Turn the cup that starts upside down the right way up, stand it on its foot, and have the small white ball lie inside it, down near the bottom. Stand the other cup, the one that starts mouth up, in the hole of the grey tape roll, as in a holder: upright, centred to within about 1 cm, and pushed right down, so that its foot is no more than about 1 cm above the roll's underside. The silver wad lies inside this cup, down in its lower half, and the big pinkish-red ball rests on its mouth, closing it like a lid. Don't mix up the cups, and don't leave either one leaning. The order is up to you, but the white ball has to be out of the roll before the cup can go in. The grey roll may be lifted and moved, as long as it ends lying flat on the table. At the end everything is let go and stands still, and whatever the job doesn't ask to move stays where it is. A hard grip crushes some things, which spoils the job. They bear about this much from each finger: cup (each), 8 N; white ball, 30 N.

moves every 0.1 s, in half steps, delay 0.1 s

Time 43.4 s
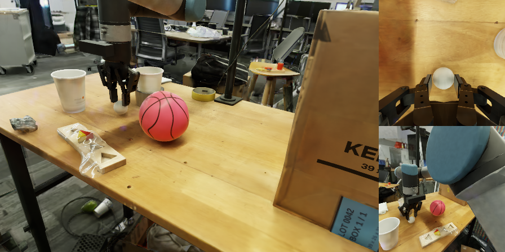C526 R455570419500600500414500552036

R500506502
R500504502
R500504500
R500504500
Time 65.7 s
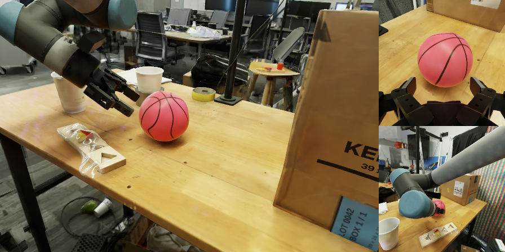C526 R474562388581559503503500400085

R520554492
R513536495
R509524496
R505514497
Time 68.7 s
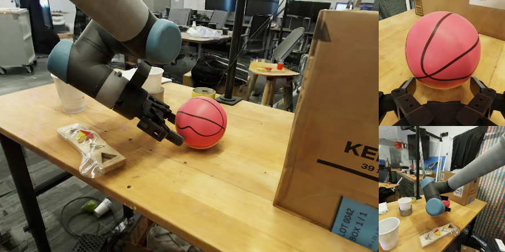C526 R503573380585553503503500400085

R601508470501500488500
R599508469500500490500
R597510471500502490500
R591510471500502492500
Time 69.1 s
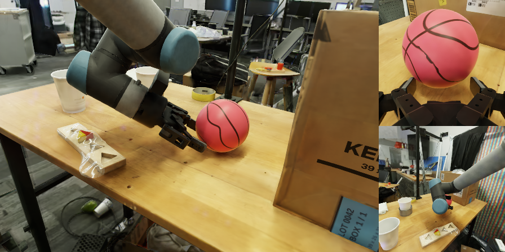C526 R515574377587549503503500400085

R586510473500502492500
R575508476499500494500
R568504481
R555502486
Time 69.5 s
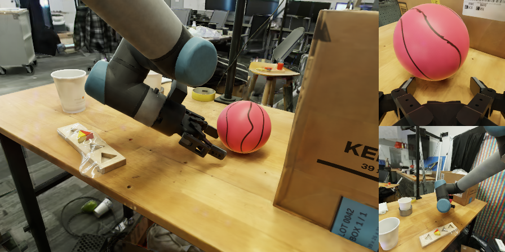C526 R525576373588547502503500400085

R546500488
R535498492
R528498494
R519498498
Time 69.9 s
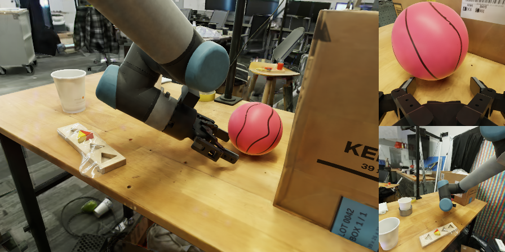C526 R531576371589546502503499400085

R512498501
R508496502
R506496501
R506496501
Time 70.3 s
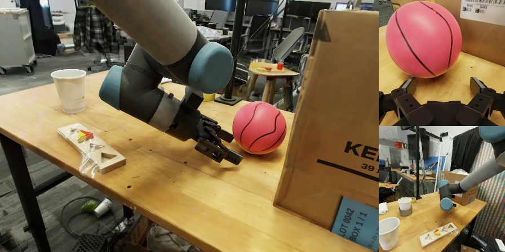C526 R532576371589546502503499400085

R504496501
R503496503
R502498502
hold
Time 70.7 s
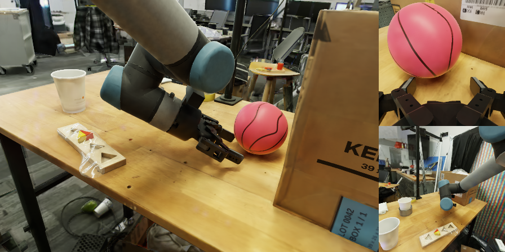C526 R533576371589546502503499400085

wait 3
R500502502
R501502504
R508500512
R512500519
R520500527
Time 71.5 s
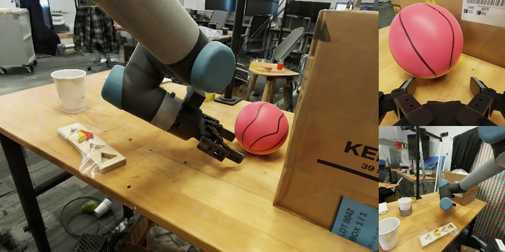C526 R533576372589546502503499400085

R525500532
R533500534
R540500532500500498500
R548500525
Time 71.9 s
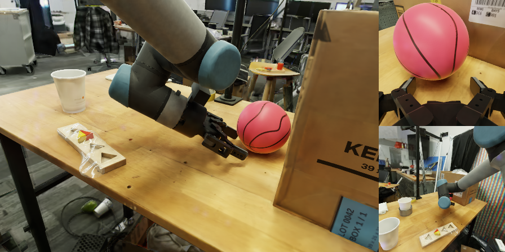C526 R536576375589546502503499400085

R553500518501500496500
R558500515501500494500
R561500512501500494500
R562500518502500492500
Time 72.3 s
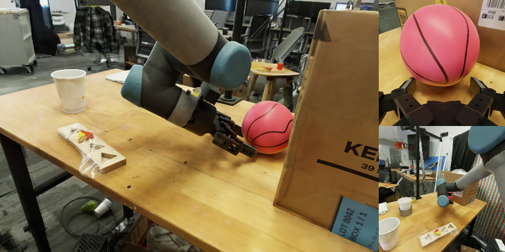C526 R542576378590544502503500400085

R561500522500500492500
R557500529500500492500
R555500537500500492500
R554500543500500492500
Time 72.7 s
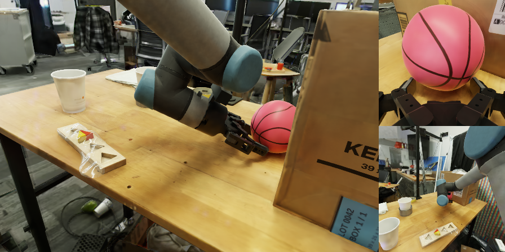C526 R549576381591541503503500400085

R553498547500500490500
R553498553500500490500
R553496555501500488500
R555496558501500488500
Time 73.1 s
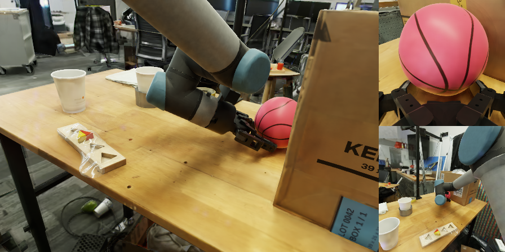C526 R555576386592538502503500400085

R555496558501500486500
R556496558501500486500
R558498558502500484500
R558496558500500484500
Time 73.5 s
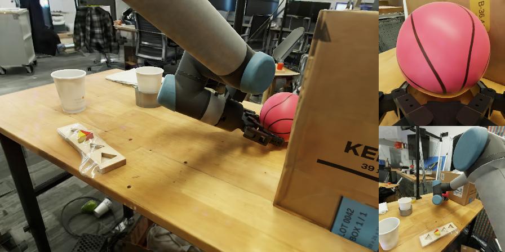C526 R562576393594533503503500400085

R558494558500500482500
R556490558501500480500
R555486556501500478500
R555478556502500474500
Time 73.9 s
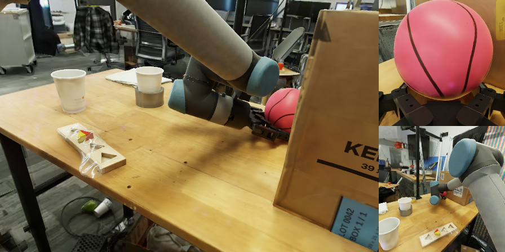C526 R569575400596526503503500400085

R555470554501500469500
R553460553502500466500
R550450550500500463500
R540436548501500461500
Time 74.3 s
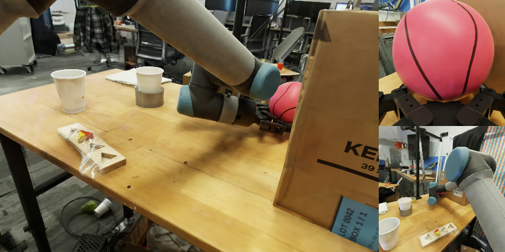C526 R575572406599514503503500400085

R529426544501500461500
R510416539501500461500
R494408536501498461500
R471406530501496467500
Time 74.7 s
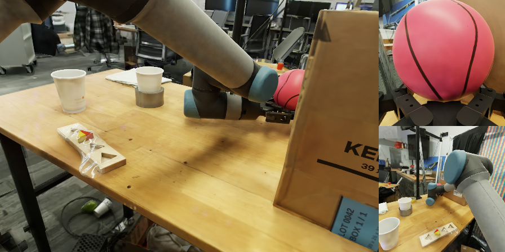C526 R579564412600498503503500400085

R451404526502492472500
R424404526501484476500
R404406525503478480500
R383410527501470486500
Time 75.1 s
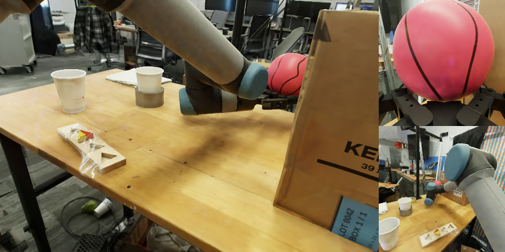C526 R575554415599486506506500400085

R367414527503464488500
R354422528502458492500
R346430528501452494500
R336442528501446496500
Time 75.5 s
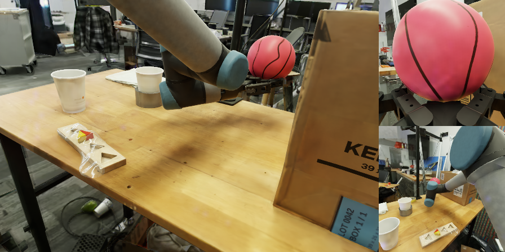C526 R560544419596481519520500402085

R330454527500442498500
R322466525500438498500
R318474524500434500500
R318480524500432500500
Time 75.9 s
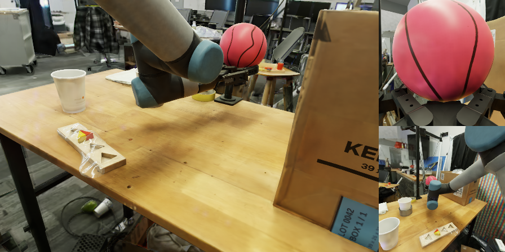C526 R540539422589480541542500409085

R320484523500432500500
R319488522500432500500
R317488520500432500500
R319490520500434502500
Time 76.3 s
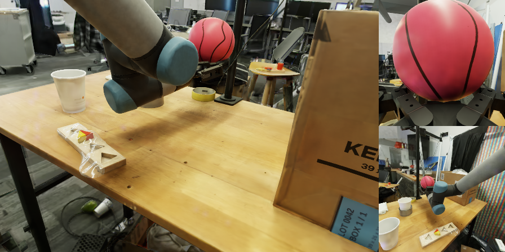C526 R519537426574481564566499425085

R319492520500436502500
R331496523500444502500
R339500523498452502500
R354506526498464502500
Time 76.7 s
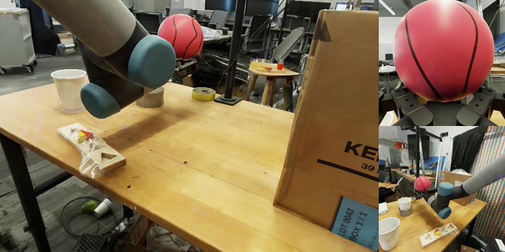C526 R498536429555481582583500444085

R368510529495476503500
R384514531495486503500
R394516531495492503500
R409518529495496503500
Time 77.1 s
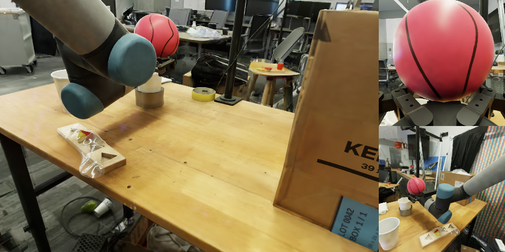C526 R482538432545483588589500455085

R420516525
R436514518
R452512514496500501500
R467510509
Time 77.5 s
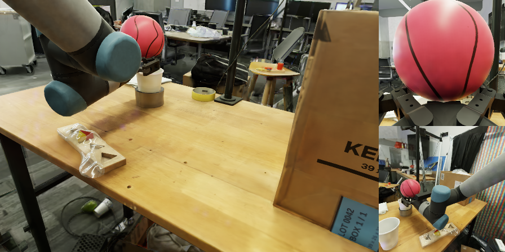C526 R472539436544485589590500456085

R481508504
R489504502
R494502501
hold
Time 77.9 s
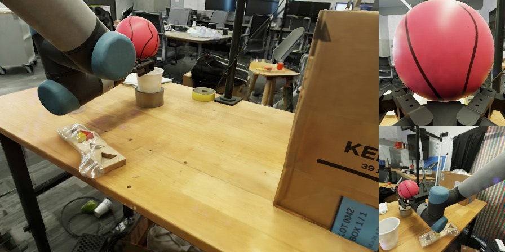C526 R469540436544486589590500455085

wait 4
R502502502
R502506502498500502500
R504514509493500505500
R507522514488500506500
R510532521482500508500
R513540524479500512500
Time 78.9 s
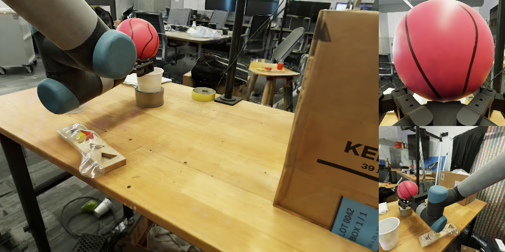C526 R469542437544489589590500456085

R511542523475500513500
R510540519475500513500
R507536514475500513500
R506532510475500513500
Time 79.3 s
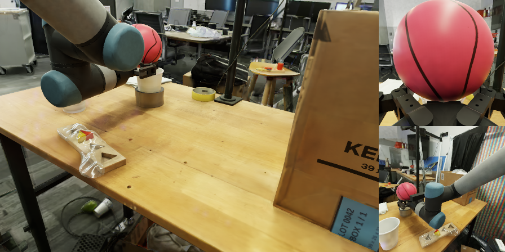C526 R471546440544500590590500456085

R503528505475500513500
R503524503475500513500
R502522500477500511500
R502520500479500510500
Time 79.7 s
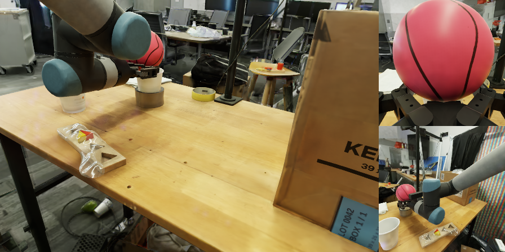C526 R471550440544512589590500456085

R500520500482500508500
R500520500484500509500
R500520500486500509500
R500520500486500509500
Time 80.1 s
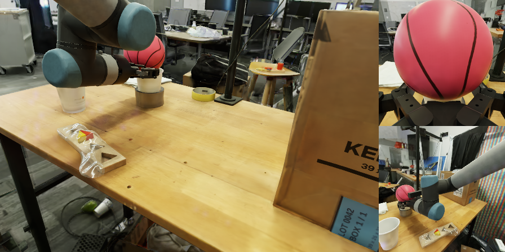C526 R471552440543521588590500456085

R500520498486500507500
R500518498488500506500
R500516498491500504500
R500512500493500503500
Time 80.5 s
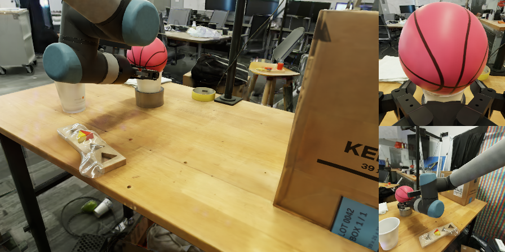C526 R471554440543527586590500456085

R500508500
R500506500
R500504500
hold
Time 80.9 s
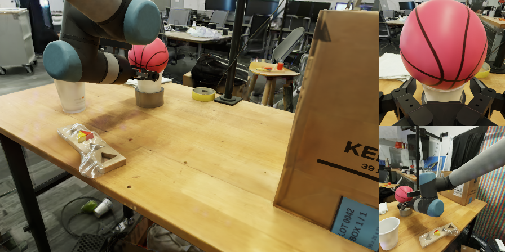C526 R471555440542529586590500456085

hold
hold
hold
R497500495
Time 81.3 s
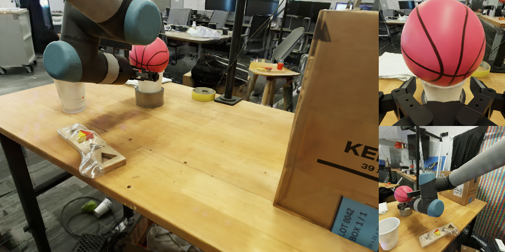C526 R471555440542529586590500456085

R494500488
R486498470
R478498454
R468486433498500502500
